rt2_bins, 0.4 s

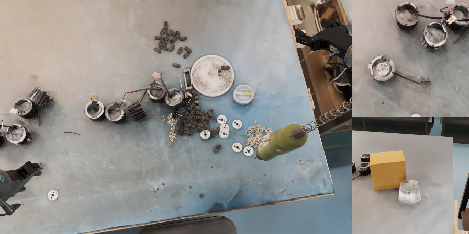R 512 -333 180, 76 20 -61, 25 -97 0, 64. L 262 331 146, 14 2 -99, 60 -80 7, 43. Camera 175 27 845, 25 -3 -97, -13 -99 0

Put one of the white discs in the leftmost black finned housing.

0 128 128 128 128 128 128 0 113 127 125 125 140 140 90
